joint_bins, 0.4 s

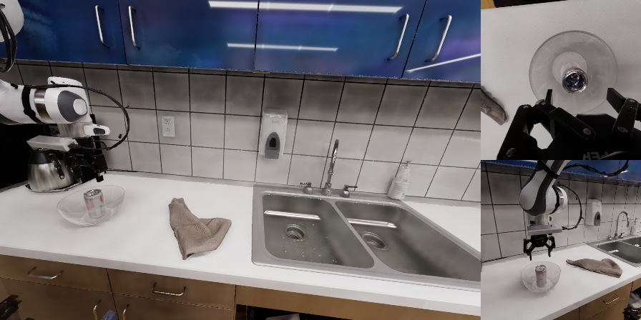R joints 21 28 3 -113 -3 141 27, 563 251 159, 0 -1 -100, 6 100 -1, 87. Camera 34 -348 461, 95 7 -31, 9 -99 6

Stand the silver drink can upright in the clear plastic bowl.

128 128 128 128 128 128 128 255
